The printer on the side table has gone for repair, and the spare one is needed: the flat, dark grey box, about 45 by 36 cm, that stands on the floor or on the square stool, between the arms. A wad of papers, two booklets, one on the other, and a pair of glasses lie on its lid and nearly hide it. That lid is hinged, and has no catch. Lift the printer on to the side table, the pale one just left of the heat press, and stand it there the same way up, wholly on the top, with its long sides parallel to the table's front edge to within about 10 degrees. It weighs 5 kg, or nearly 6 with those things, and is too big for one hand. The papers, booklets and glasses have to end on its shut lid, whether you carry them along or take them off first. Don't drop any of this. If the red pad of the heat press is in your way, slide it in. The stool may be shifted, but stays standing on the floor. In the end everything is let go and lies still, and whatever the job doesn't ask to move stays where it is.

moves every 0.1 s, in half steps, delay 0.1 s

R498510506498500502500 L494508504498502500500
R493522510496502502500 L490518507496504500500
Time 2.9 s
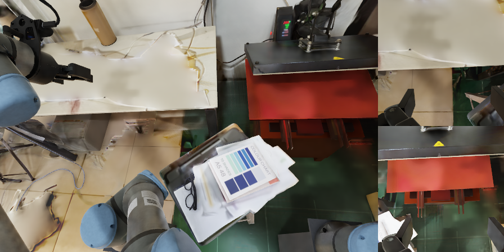C560 R614607338506588546599499489088 L402605354502588547600500494088

R491530514494502504500 L485524509494506500500
R491528512494502504500 L486522507496506500500
R493526514494502504489 L486522507496506500488
R493528512494502504489 L486524507496506500488
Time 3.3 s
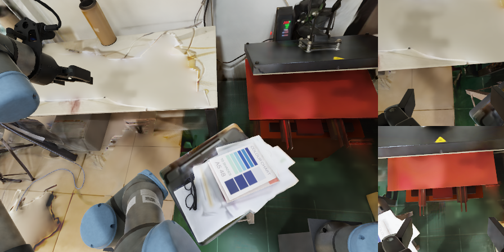C560 R613611340504590543599501488087 L400609355504590544600500491088

R493530512494504504489 L485526509494506500489
R493532512492502506500 L486526507494506500500
R493532512492504504500 L486526507496506500500
R493532512494502504500 L486526507496506500500
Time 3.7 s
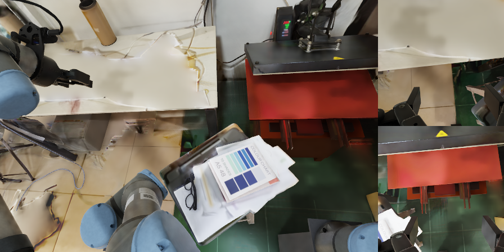C560 R612617342503592539599503486077 L397613357506591541599499487076

R491530512494504504500 L484524507496506500500
R493524510496502504500 L488520507496504500500
R493526510494502504492 L488520505496504500492
R496526508494502504492 L490522505496504498492
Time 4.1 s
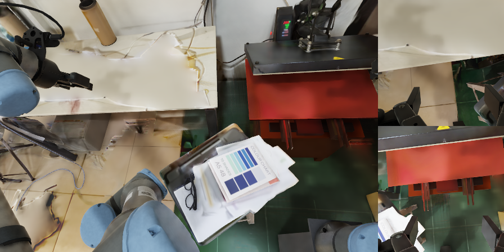C560 R611622344501593536599505484076 L395617358507592539599499484076

R493532510492502504492 L488526505494506498492
R494532508494504504500 L488528505496506498500
R493532510494504504500 L488528505496508500500
R493534510494504506500 L486526505496506500500
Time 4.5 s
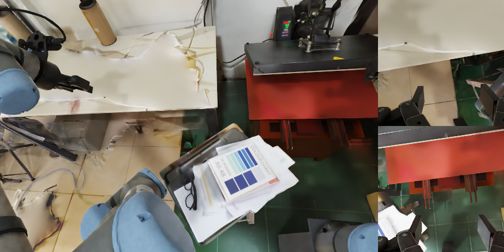C560 R610627346500595532598506482068 L393622359510593536598498480068

R493532510492502506500 L486526505494506500500
R496526506494502504500 L488522503496504500500
R496526506494502504492 L490522501496506498492
R496528504496504504492 L490522501496506498492
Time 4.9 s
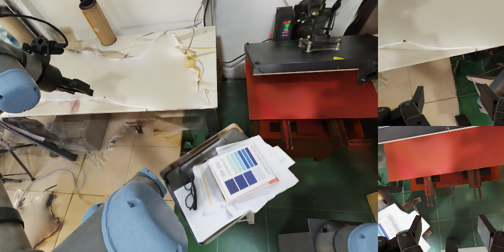C560 R609632347498596528598508481068 L391626360511594533597497477068

R494534506494504504492 L490526503496506498492
R494532506494504504500 L490526503496506498500
R494532506492504504500 L488528503496506498500
R496534506492504506500 L488528503496508498500
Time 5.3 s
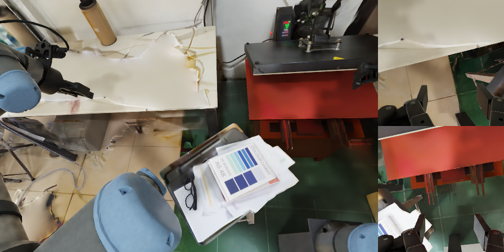C560 R608638348496597525597509478060 L389630360514594531596495473060

R496534506492504506500 L488528503496508498500
R496526504496502504500 L490522501496506500500
R496526502496502504492 L490522501496504498492
R496528502494502504492 L492524502496504500492
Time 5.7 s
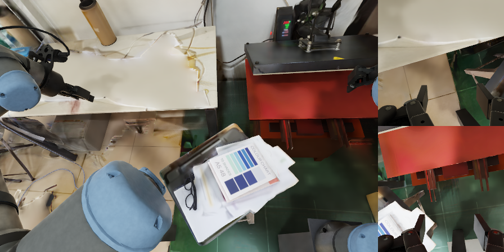C560 R607643349494598521596511476060 L387635361516595528595493469060

R494534504492504504492 L490528501496506498492
R494534502492504504500 L490528501496508498500
R496534502494504504500 L490528499496508498500
R496532502494504506500 L492528502496506498500
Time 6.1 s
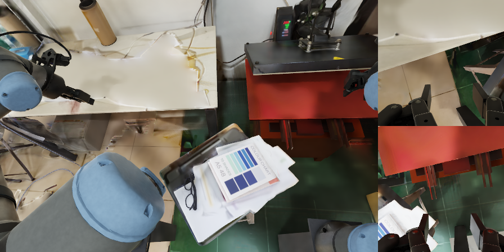C560 R606649349492598516596512473052 L385639361518595525594491466052

R496534502494504506500 L490528501496506498500
R496526502494504504500 L492522502
R496526502494504504492 L492524500498506498492
R496526500494504504492 L494524498498506498492
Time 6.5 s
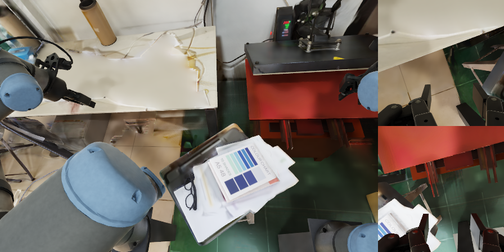C560 R605654350490599513595514471052 L384644361520595522592489463052

R494532500494504504492 L490530497496508496492
R496534498492504504500 L492528498496506496500
R496534500492506504500 L492530500496506496500
R496534500492506506500 L492528500498506498500
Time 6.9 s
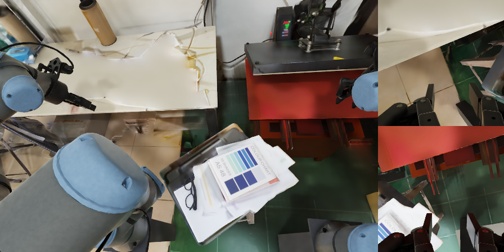C560 R604659349488599509594514468044 L383649361523595519590487459044

R494534500494504506500 L490528499498508498500
R496526498496502504500 L494522498498506498500
R496526498494504504492 L494522498496506498492
R498528496494504504492 L494524496496506496492
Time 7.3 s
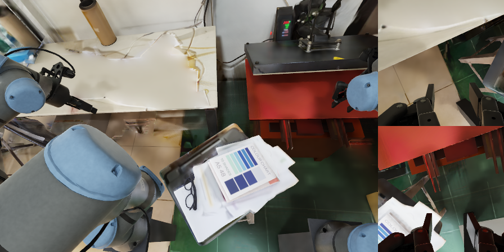C560 R604665349485599505592516465044 L381653361525595517588485456044

R496534496492506506492 L494530496496508496492
R496532496494504504500 L494530496498508496500
R496532496492506504500 L494530498498508496500
R496534496492504504500 L492530496496506496500
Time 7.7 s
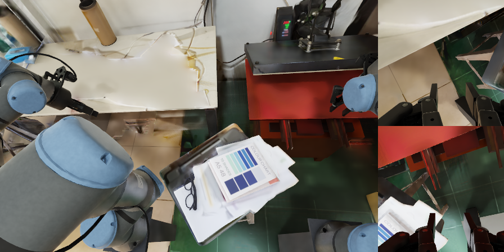C560 R603670349483599501591516461036 L380658360528595514586482452036

R496534496492506506500 L494530498496506496500
R496526496494504504500 L496522498
R496524494494504504491 L496520496498506498491
R496526494494504504491 L496522494498506498491
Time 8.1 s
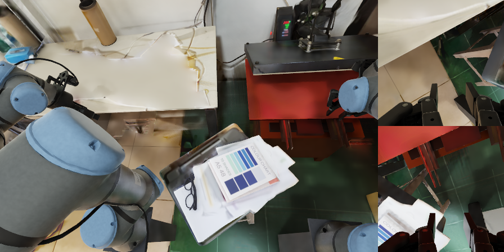C560 R602676348480598498589517458036 L380663360530595511584479449036

R494532492494504506492 L496530494498508496491
R496534492494506506500 L496530494498508496500
R496534492492506506500 L496530494498508496500
R496534492492506504500 L496530494498508496500
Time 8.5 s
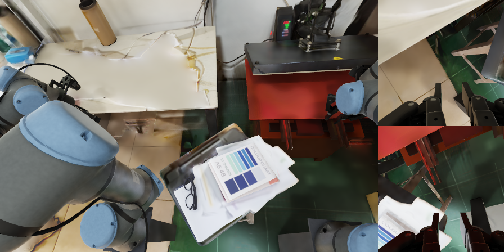C560 R602681346477597494587518455027 L379667358533594509581477446027

R496532492492506504500 L494530494498506496500
R496522494494504504500 L496520496498504496500
R496522494494504504492 L496520496498504496492
R496524492494504504492 L498522494498506496492
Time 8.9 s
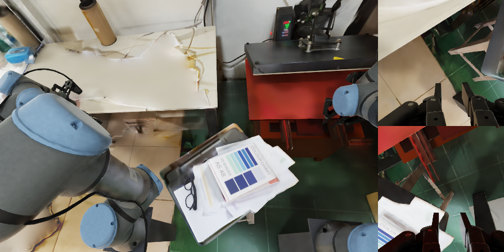C560 R601686345475596490586517451027 L378672358535593507578474443027

R497532490494506504492 L498528492498508496492
R497532488492506506500 L498530492498508496500
R495532488492506506500 L498530492498508496500
R495532488492506506500 L498530492498506494500
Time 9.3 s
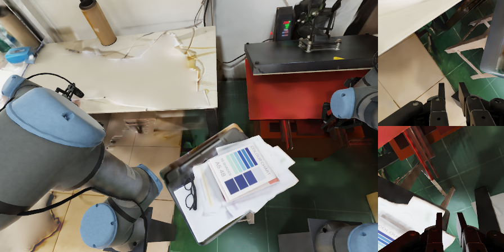C560 R600691343472595487583518448019 L378677356538592504575472440019

R495532488492506504500 L498528492498506494500
R498522492494504502500 L498520494498504496500
R498520492494504502491 L498518494498506496491
R497522488494504504491 L500522492498506496491
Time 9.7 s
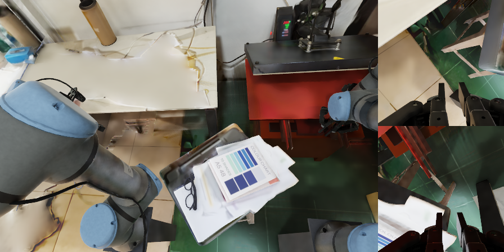C560 R599696342470594484582517445019 L378681355541591502572469437019

R495530484492506506492 L501528490498508494492
R495530484492506506500 L501528490498506496500
R497530486492506506500 L501528490498508494500
R495530486492506504500 L501528490498508494500
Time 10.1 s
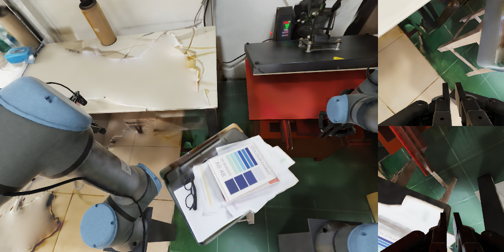C560 R599701339466592481579517441010 L378685354544590499568466435010

R495530484492506504500 L501528490500508494500
R495530484492508504491 L503528490500506494491
R495528482492506506491 L503528488500506494491
R495528482492508506492 L505528488498506494492
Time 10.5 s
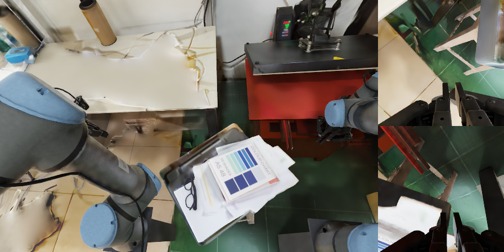C560 R598706336463590477576515437006 L379690352547588497563464432006

R495528482492506506500 L503528488498508494500
R495528482490508505500 L505528488498508494500
R495528482490506503500 L503528488500508494500
R495526482492506504498 L503524490500506494498
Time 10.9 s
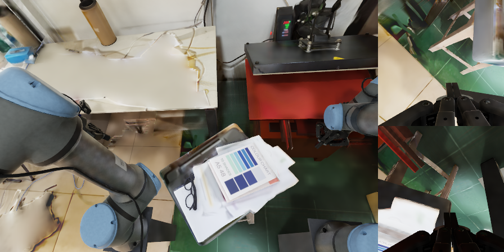C560 R597711333459588474573514433002 L379695350550586494559461429002

R493526482492506504498 L503526488500506494498
R493526482492508506498 L507526488500508492498
R493526480490508505498 L507528486500508492498
R493526480492508506498 L507528486500508492498
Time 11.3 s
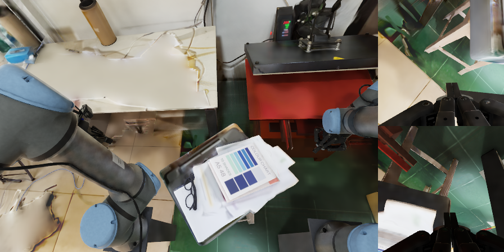C560 R596715330456585471570512430002 L380700348553584492554459426002

R493526480492508506498 L507528486500506494498
R493526480492508506498 L507528486500508494498
R495522482492506504498 L505522488500506494498
R493520482492506504498 L507522488500506492498
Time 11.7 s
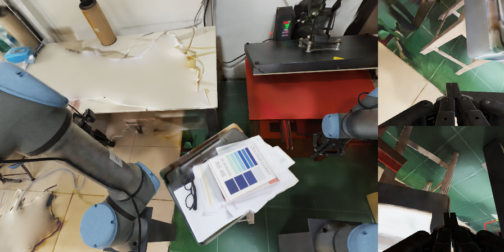C560 R595720326452582469566511426002 L381705346556582490549457424002

R493522482492508504498 L509524486500506492498
R491524477490508505498 L511528485501508490498
R493526478490508505498 L511528485500508492498
R491524477490508505498 L509528485500508492498
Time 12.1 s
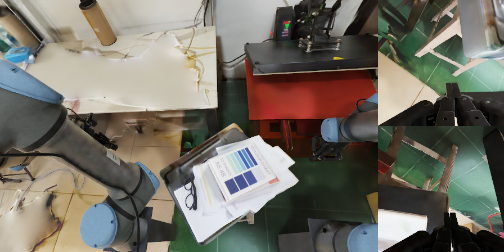C560 R593724323448579467563508423002 L383709343560579487543455422002

R491524479492510506498 L511530485502508492498
R495516486494506504498 L507520490502506494498
R495516486494506504498 L509518490502504494498
R493516486494506504498 L509518488500504492498
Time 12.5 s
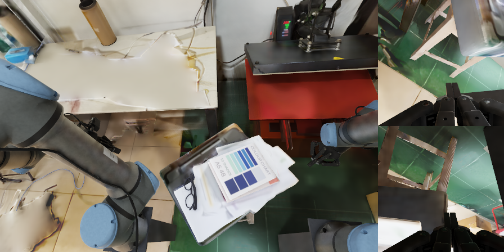C560 R592728319445576465559506419002 L385713341563576486538454420002

R489520481492510506498 L513526485503506490498
R491520481492510506498 L513528485503508490498
R491520481492510508498 L515528485503508490498
R491522481492508508498 L515528485503508490498
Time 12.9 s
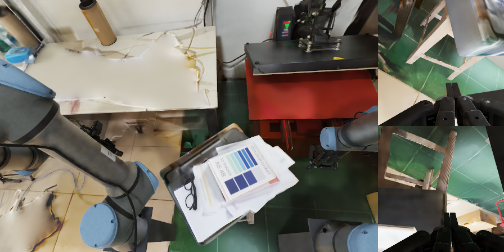C560 R591731316440572465554504416002 L387717339566573484532453418002

R493514488494506504498 L509518488500504494498
R493514490494506504498 L509516488502504494498
R493512490494508504498 L511518489502504492498
R489518487492510508498 L517524485503506490498
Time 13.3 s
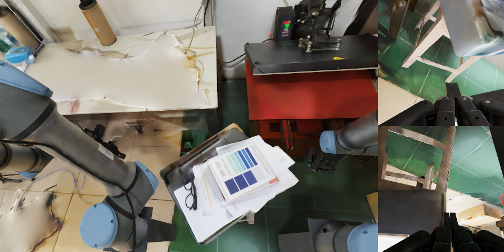C560 R589734314437569465551502414002 L389721336569570483527453416002

R489516487492510506498 L517526485503506490498
R489518487492510506498 L517524483503506490498
R491516487494508506498 L517526483505508490498
R493512490496506506498 L511516489502506492498
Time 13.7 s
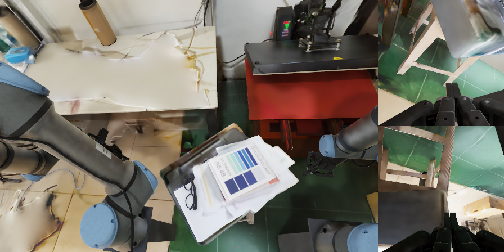C560 R587737312432565465545500411002 L392725334573566481521453414002

R492510494496506506498 L513516489502504492498
R490510493496508506498 L515516487502504492498
R488514493494510506498 L519522483505506490498
R488514493496510506498 L519522485505506490498
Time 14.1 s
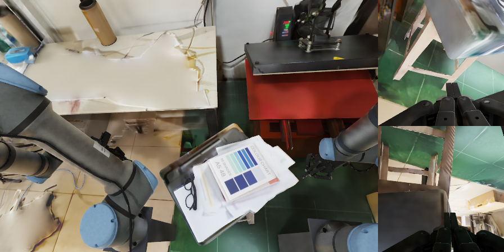C560 R586739310428561467541499409002 L394729331575563480515454413002

R488514495494510508498 L519522483505506488498
R488512493496510508498 L521522483505506488498
R492508496496506506498 L515516487502504492498
R490508499498506504498 L515516489502504492498
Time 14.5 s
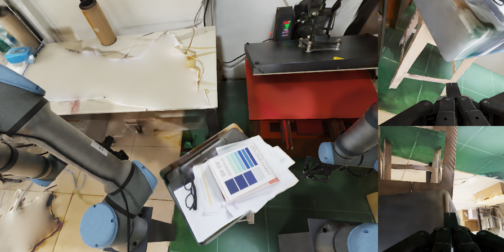C560 R584741309424557469536497407002 L398732328578558479509455411002

R490508503496508506498 L517516487502504492498
R486510503496510508498 L521520483505506488498
R488508501496510508498 L521518483505504490498
R488510503498510508498 L521518483505504488498
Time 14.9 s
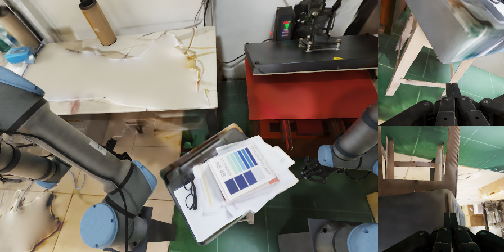C560 R582742309420553471532496405002 L401735326581554477504457410002

R488510505498510508498 L523518483505504490498
R490508501498506506498 L517514487504504492498
R490504505500506506498 L517512487504504492498
R489504509500508508498 L519512485505504490498
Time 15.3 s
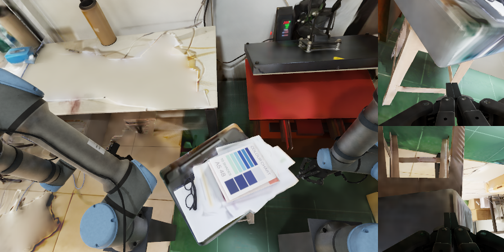C560 R580744310417550475527496404002 L405738323583550477499459409002

R487504511499510510498 L525516481505504488498
R487506511500510508498 L525516481507504488498
R487504511500508508498 L525516483507504488498
R485504511500510508498 L525514483507504488498
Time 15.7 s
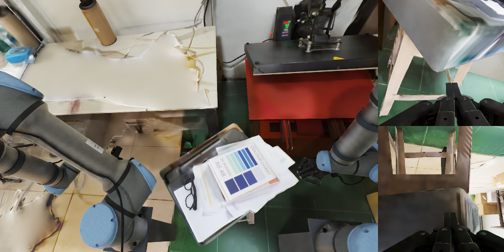C560 R577744312413545480522498402002 L409741320586545476494463407002

R490502507500506506498 L517510489504502492498
R489502509500506506498 L517508487504502492498
R489500511500506508498 L521508487504502492498
R487500515501508510498 L527510482505504488498
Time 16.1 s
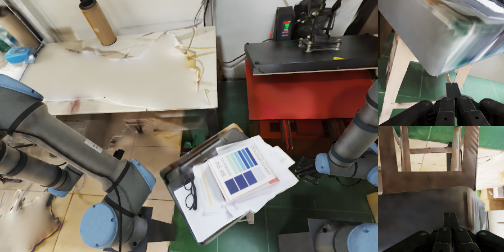C560 R575745313411541483517498402002 L412743318588541476491466406002

R487500515501508510498 L527510484505504488498
R489500515502508508498 L523510485507502490498
R489500513502508508498 L521510485507502490498
R489500511502506508498 L519508487504502492498
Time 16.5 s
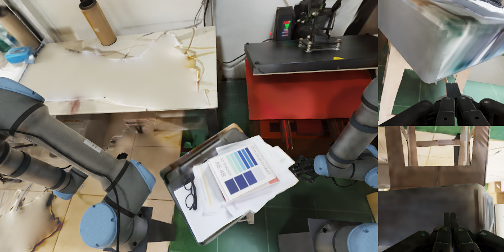C560 R573745316408536488513500401002 L417744315590536476486470406002

R490500507500504508498 L517506489502502492498
R491498510500504506498 L515504491502502494498
R494498508500504504498 L517504491504502494498
R494498508502504504498 L515504491504502494498
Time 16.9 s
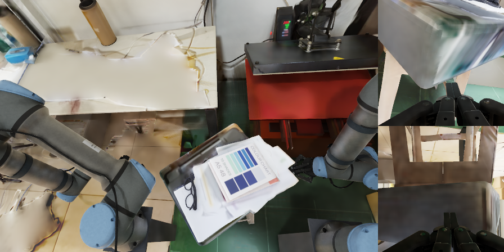C560 R572744318406532491509501400002 L420745313591533475484473405002

R494498506502504504498 L513504491504500494498
R494498506502504504498 L510504493502500494498
R494498506500502504498 L510502495
R494498504500502504498 L510502495502502496498
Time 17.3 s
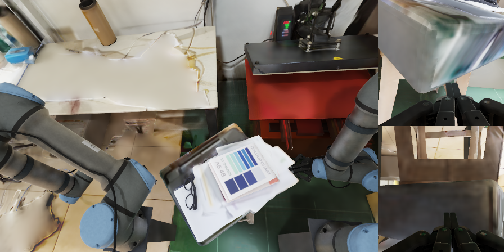C560 R571744319405530494507502400002 L422746312592530476483475405002

R496498504 L508502494
R496500504500502504498 L508502494
L506502496500500498498
R496500502 L506502496
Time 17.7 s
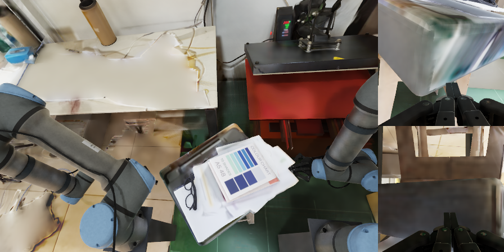C560 R570744320404528495506502400002 L423746311592529475482477404002

R498498502502502502498 L504502496502500496498
R498498504 L504500498
L504500496
R498500502 L506500496500500498498
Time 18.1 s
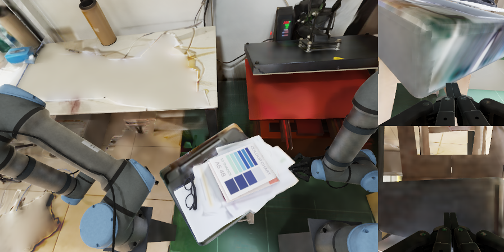C560 R570743320404527496505503400002 L424747310593528476481478404002

R498500502 L506502496
R496498504500502502498 L506502496502502496498
R496498502 L504502498
R496498502 L504500498
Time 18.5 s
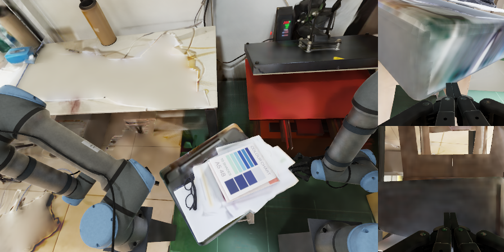C560 R569743321404526497504503400002 L425747310593527475481479404002

R498500502500500502498 L504500496
R498500502 L506500496500500498498
R498500502500500504498 L506502496
hold
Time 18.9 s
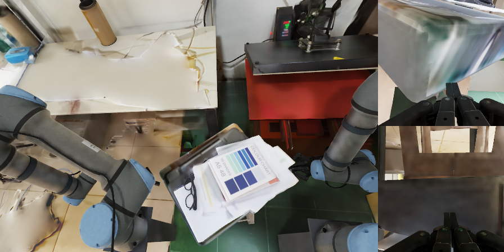C560 R569743321403525497504503400002 L426747309593526475480479404002

hold
hold
hold
R492500504 L508498492
